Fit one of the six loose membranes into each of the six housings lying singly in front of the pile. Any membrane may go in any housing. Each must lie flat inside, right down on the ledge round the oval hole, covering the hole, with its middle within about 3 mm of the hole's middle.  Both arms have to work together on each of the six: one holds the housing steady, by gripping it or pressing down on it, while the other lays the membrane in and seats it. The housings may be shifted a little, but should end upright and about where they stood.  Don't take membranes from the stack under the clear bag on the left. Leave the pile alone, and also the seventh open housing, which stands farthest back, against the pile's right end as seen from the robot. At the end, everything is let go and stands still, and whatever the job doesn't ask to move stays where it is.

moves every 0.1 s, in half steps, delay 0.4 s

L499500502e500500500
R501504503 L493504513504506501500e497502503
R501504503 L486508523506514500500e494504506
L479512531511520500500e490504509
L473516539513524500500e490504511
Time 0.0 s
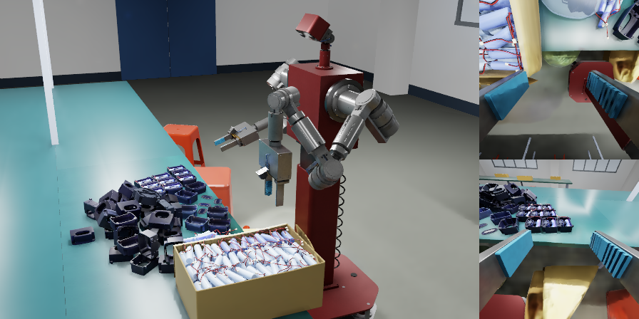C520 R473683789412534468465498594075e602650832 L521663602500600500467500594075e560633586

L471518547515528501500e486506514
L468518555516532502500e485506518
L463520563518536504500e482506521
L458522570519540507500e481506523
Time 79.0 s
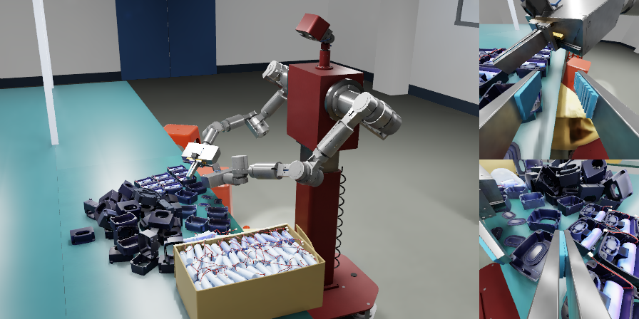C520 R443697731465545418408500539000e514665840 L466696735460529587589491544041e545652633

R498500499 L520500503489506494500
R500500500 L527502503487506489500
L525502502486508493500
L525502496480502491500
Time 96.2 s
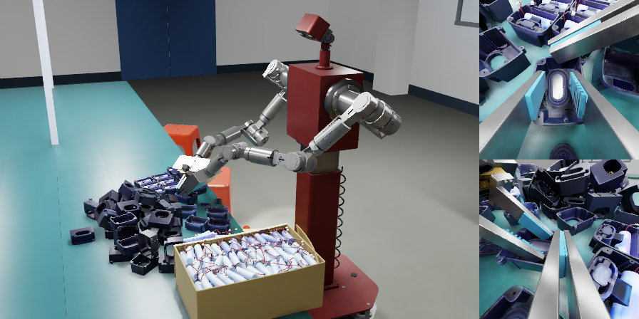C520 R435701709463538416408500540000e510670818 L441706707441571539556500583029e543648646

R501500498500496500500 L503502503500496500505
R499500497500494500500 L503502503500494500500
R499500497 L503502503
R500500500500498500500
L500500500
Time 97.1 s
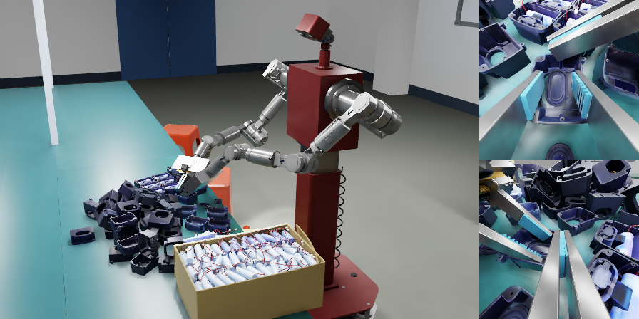C520 R435701709465538414407500538000e509670817 L441706707440571537553500585035e544650647

L500500500
L499500497
L501498498
L501494498
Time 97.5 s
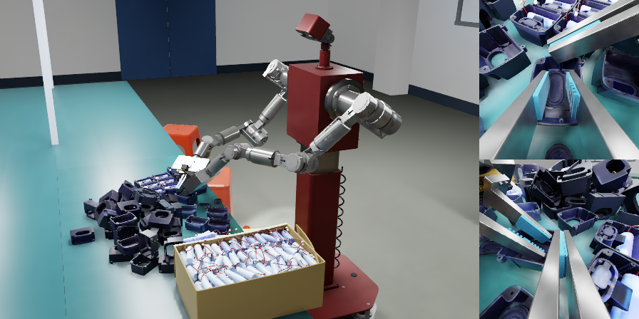C520 R435701709465538414407500538000e509670817 L441706707439571537552500585021e544650647

L499496497
L499496497
L501496498
hold
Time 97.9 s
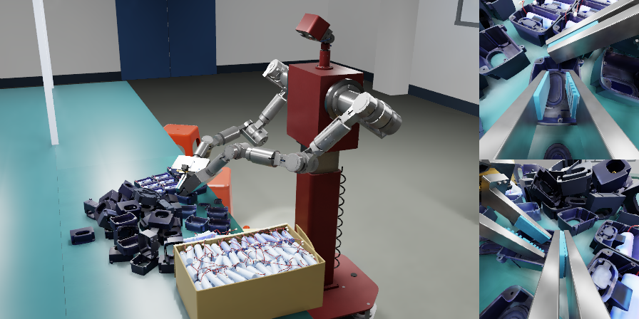C520 R435701709465538414407500538000e509670817 L441706707440571537552500585020e544650647

hold
hold
hold
L501500503500500500480
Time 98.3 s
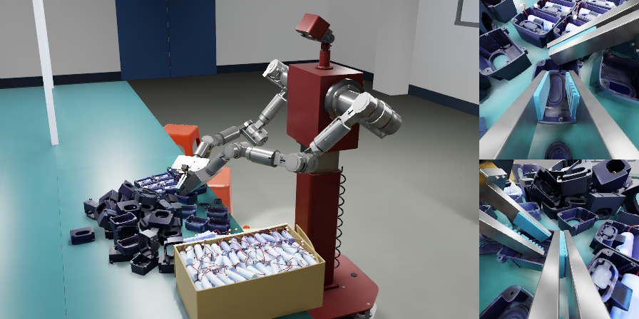C520 R435701709465538414407500538000e509670817 L441705707440571537552500585020e543650647

R500504500 L502500505500500500480
R501506503 L504500506
R501504503 L504500506
R501504503 L502500505
R502506501 L502500505
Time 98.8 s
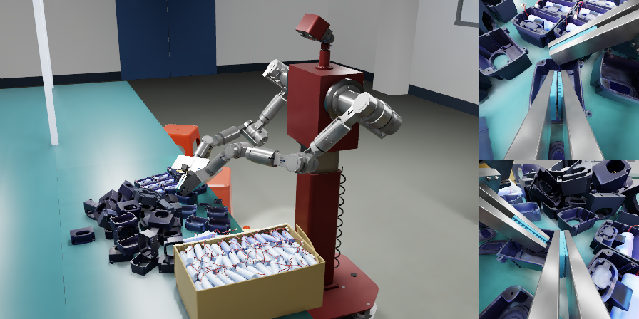C520 R435701709465538414407500538000e509670817 L441705707440571537552500585001e544650647

R502506501 L502500505
R502504501
L501498503
L501498503
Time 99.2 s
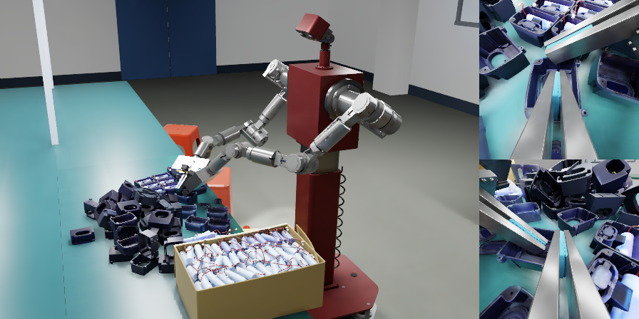C520 R435701709465538414407500538000e510670817 L442705708440571537552500585000e544650647

L503500503
L503500503
L502500505
L502500505
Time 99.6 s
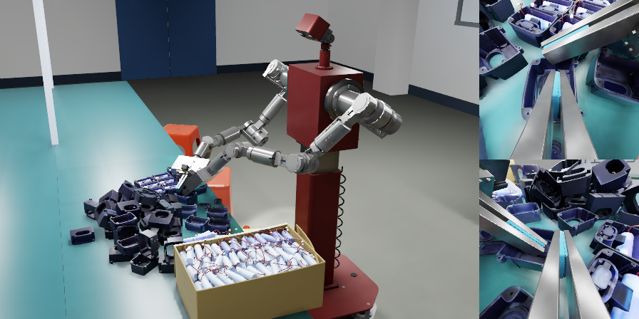C520 R435701709465538414407500538000e510670817 L442705708440571537552500585000e544650648

L502498505
hold
L502500501
hold
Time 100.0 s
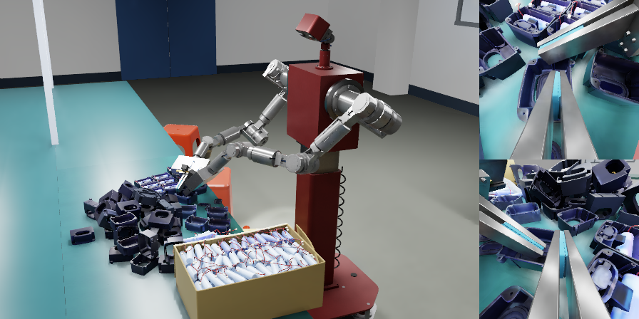C520 R435701709465538414407500538000e510670817 L443705709440571537552500585000e544650648

hold
hold
hold
hold
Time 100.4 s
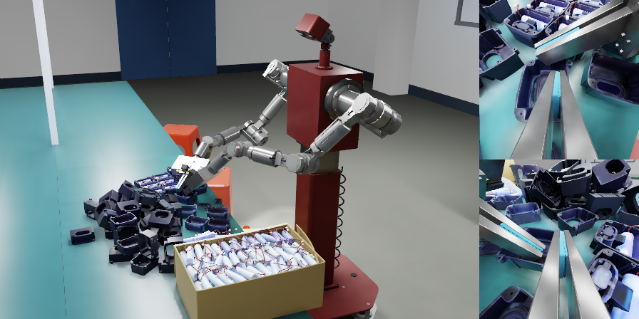C520 R435701709465538414407500538000e510670817 L443704710440571537552500585000e544650648

R502504501
R502504501
hold
R499504502
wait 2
R502504501
R502504501
R503504503 L498506495500504500500
R505506504502504501500 L494512487500506500500
R504506501 L496512492
R502506501 L501510503
R501504503 L504508501
R501504503 L503508497
R502506501 L502510494
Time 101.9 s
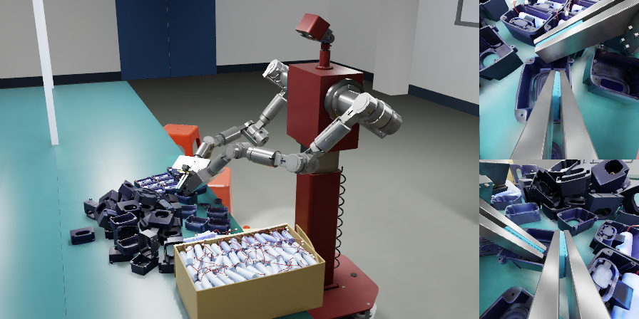C520 R435701709464538415408500539000e510670817 L443706709441571538554500584000e544650647

R504504501 L502510494
R502504501 L501506492
R500504500 L498504489
R502502501 L496504486
